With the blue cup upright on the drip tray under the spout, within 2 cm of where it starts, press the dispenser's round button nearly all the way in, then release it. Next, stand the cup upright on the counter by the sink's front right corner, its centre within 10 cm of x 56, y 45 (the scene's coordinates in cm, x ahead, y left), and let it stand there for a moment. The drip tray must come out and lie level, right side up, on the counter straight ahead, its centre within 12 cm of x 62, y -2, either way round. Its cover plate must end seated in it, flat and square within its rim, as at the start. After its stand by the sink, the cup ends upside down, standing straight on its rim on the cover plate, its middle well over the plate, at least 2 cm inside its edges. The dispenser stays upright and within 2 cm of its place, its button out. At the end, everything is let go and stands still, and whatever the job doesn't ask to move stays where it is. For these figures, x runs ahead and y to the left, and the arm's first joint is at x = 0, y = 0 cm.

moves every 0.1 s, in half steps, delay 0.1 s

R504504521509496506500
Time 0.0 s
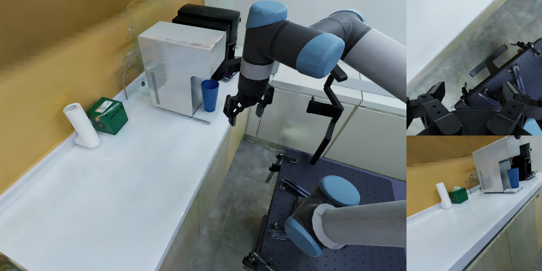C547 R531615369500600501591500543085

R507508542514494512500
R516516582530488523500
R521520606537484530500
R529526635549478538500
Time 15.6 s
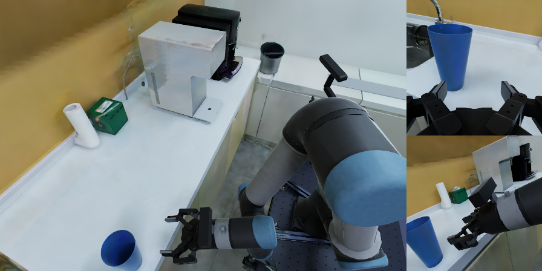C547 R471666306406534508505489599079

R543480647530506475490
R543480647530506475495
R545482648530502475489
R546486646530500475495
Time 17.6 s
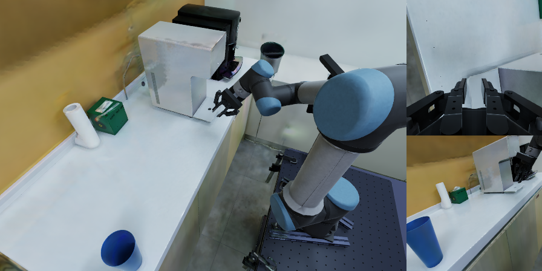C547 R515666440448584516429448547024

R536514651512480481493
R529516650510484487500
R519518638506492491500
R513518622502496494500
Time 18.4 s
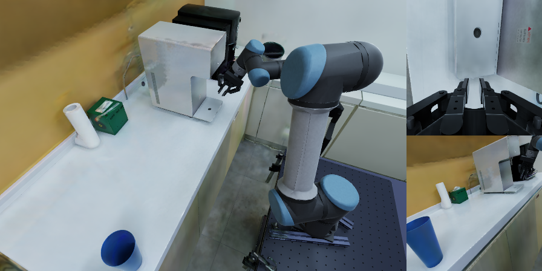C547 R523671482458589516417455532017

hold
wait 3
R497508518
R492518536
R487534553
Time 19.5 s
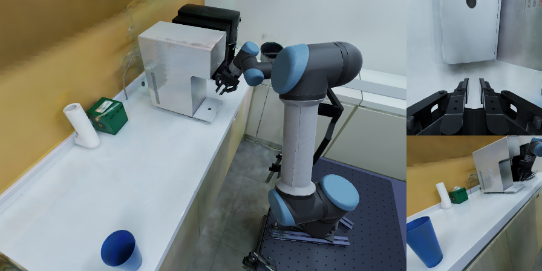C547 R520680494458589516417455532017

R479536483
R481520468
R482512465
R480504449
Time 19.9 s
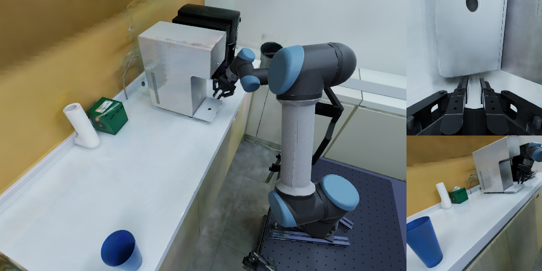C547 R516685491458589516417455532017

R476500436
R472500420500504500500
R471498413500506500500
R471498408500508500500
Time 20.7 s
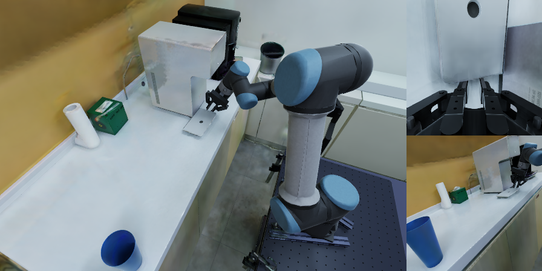C547 R507685463459589519420455539017

R467498411502510501500
R465498412502510501500
R462498413501508498500
R459500414501508498500
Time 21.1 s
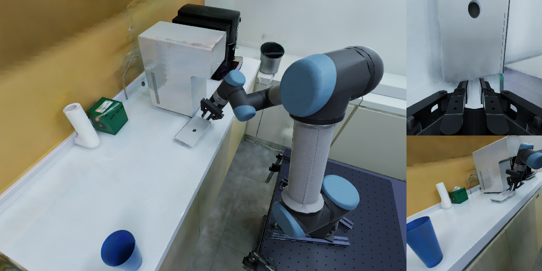C547 R501685447460589522423454544017

R459500414500506500500
R458500414500506500500
R457498415500504500500
R465498432
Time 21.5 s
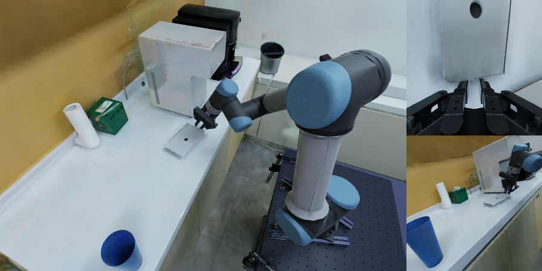C547 R493685432461589523424455547017

R474498448502502501500
R486498475
R495500487
hold
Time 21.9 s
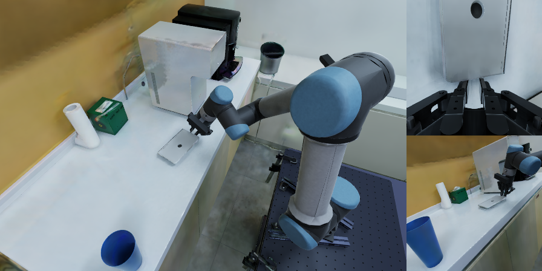C547 R488685424462589524425455548017

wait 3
R509482495
R516466493
R525440476497502503500
R529428460493504506500
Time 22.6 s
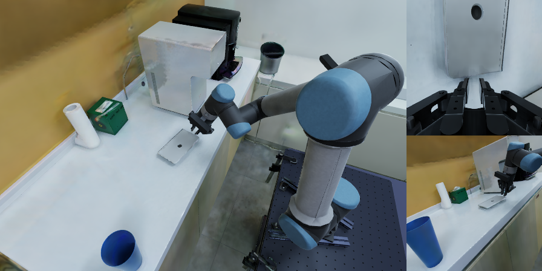C547 R490681423461589524425454548017

R513440415484512519510
R494462383475518529510
R476482358470522537517
R474482358470520537508
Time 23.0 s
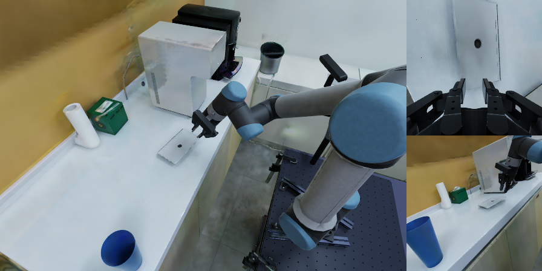C547 R491671407452586518435451559027

R472486357470520537516
R473486355470520535508
R473486355470522535516
R475486356470522537508
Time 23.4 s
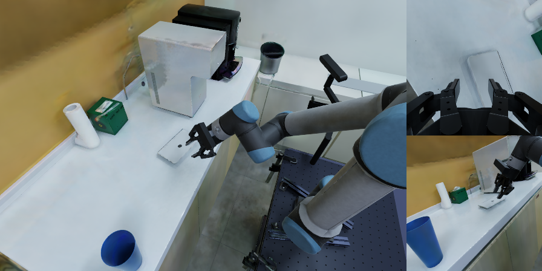C547 R486669381435575510456451575043

R474486358468522537517
R473486355468520537509
R473486355468520537516
R475488356468520537508
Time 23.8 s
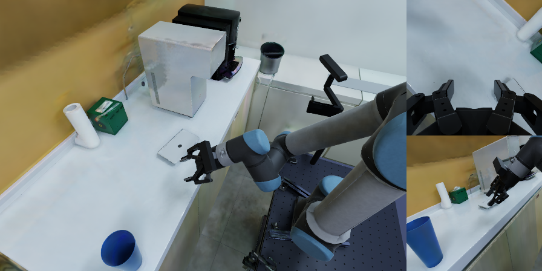C547 R481665355420559507478460589060

R476490358469520535516
R474490358469520535508
R469496358469518533514
R465500358471514534506
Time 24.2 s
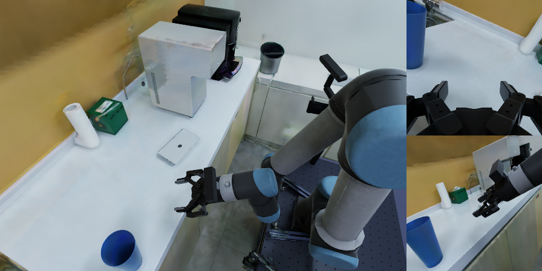C547 R476663329409541508498475597076

R459512362473508530509
R453520366474502526500
R454528384479496520500
R457528400484494517500
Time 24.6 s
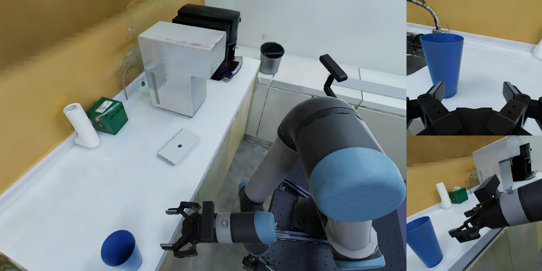C547 R470664307404526508506491599085

R470524431489494511500
R475518451493496508500
R489510478
R493506491
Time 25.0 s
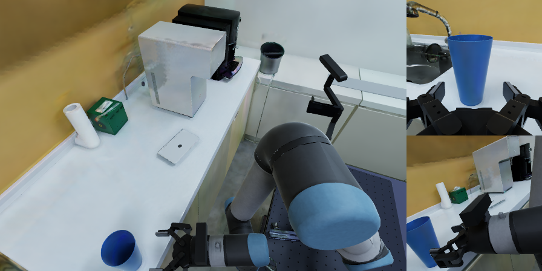C547 R463668292402518502502500600085

hold
hold
R486508498500500506500
R470514499499500513500
R447522498501500520500
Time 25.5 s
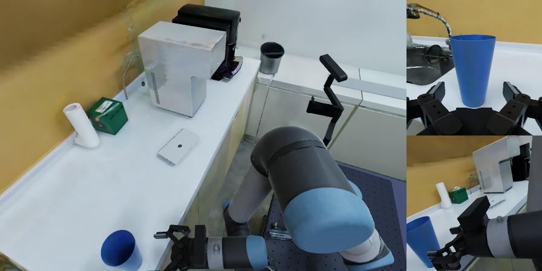C547 R462669291401515502502500600085

R436524498501500524500
R432524498501500520500
R435520500500500515500
R443514503
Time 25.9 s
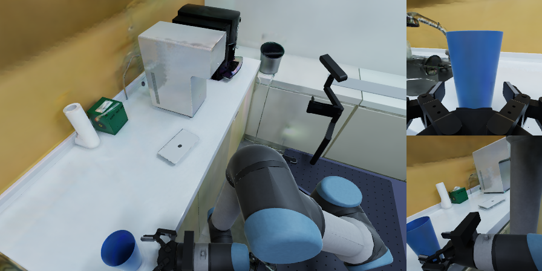C547 R451672291400502502502500600085

R447510502
R458508502
R462508502
R478506502500500500460
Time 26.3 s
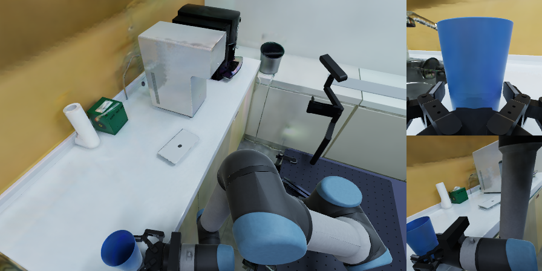C547 R442674291400500502502500600085

R488504502500500500460
R497504501501500498460
R497504501501500498460
R497504501501500498460
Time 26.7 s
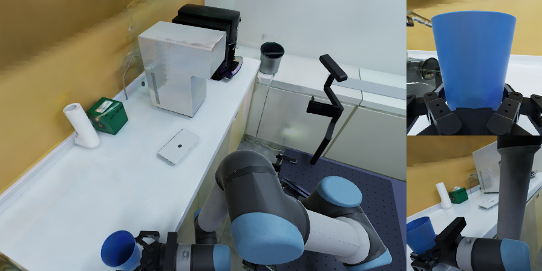C547 R440674291400499502502500600070

R498502499500500500460
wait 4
R499484502507500499490
R499466502516500498490
R505436519538502498490
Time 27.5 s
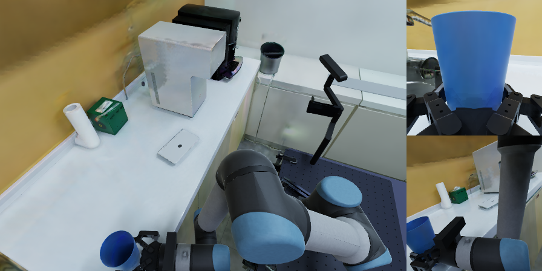C547 R440673291400500502502498600070

R510420534555502497490
R517424570575506496490
R522440589585506494490
R525456608589508493490
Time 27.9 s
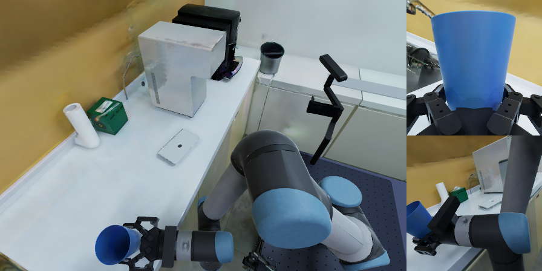C547 R442661299400502505504462592070

R526458610590508491490
R527462613590510491490
R529464613590508491490
R529470613589508489490
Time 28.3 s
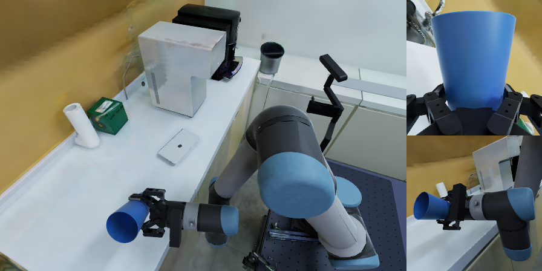C547 R446655319401503512504417556070

R528474615589508489490
R528478617590508485490
R528482622589508484490
R529486624587508482490
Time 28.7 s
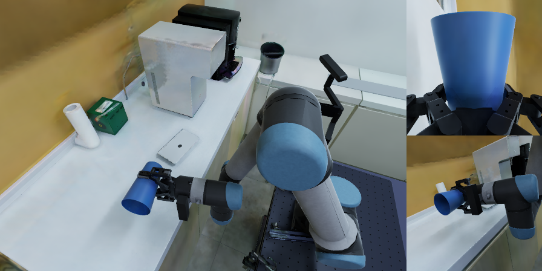C547 R451651341402503518497400502070

R529492624588508480490
R530496627589508478490
R530500627587508477490
R530502629587510477490
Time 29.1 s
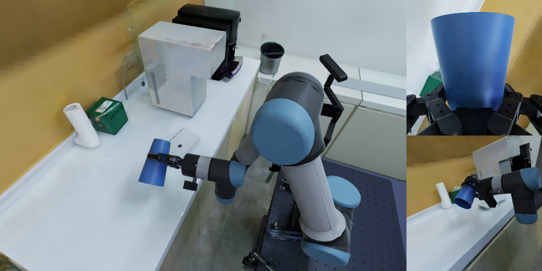C547 R456651364403505525483415450070

R528504628587510477490
R530506629587510477490
R530506627585508476490
R531516614574508476490
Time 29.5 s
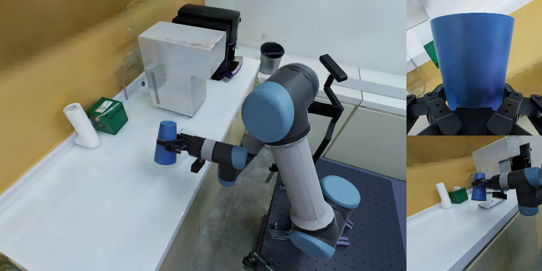C547 R462652388406503533469458415070

R531524599565508479490
R526526569543508485490
R519520549531506489490
R508510523513502495490
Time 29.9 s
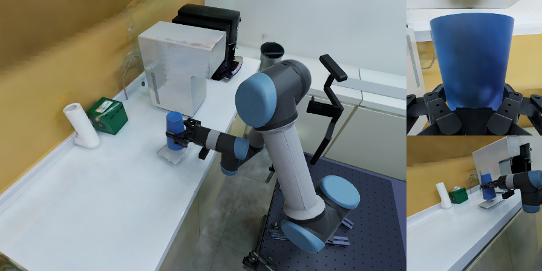C547 R467656405408501539461495408070

R503502510507500499490
hold
hold
hold
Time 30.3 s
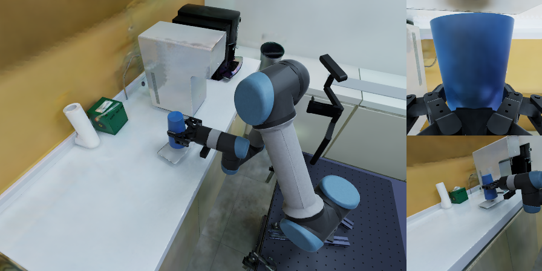C547 R468657406408501539461500408070

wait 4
R500510500
R500520500
R500526500
R500522500
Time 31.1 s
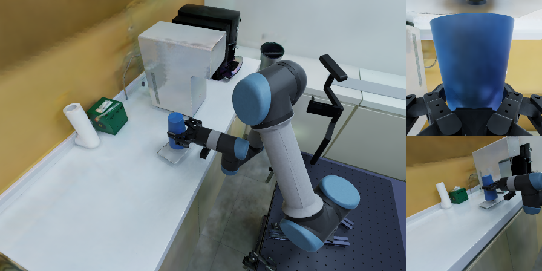C547 R468659406408501539461500408070

R500516500
R500512500
R500508500
R500504500
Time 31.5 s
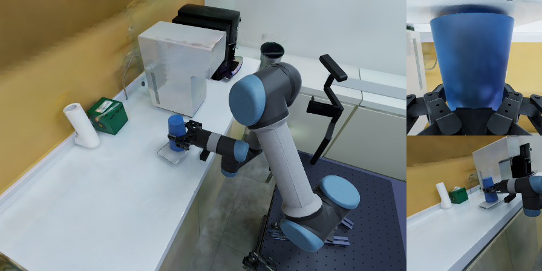C547 R468662406408501539461500408070

R500502500500500500515
R500500500500500500515
R500500500500500500515
R500500500500500500509
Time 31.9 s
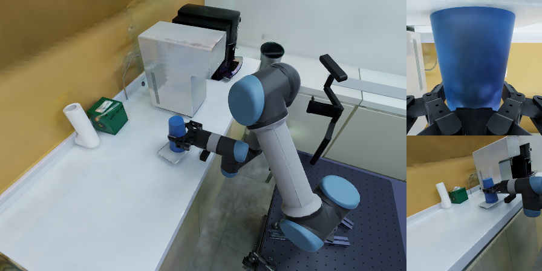C547 R468662406408501539461500408080

hold
hold
R518498492
R537496485
R563490474
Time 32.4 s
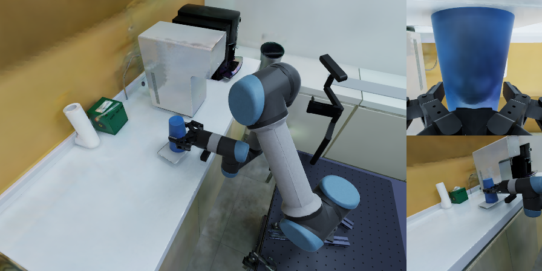C547 R469662406408501539461500408085

R576484468
R583472465
R583464465
R566464471
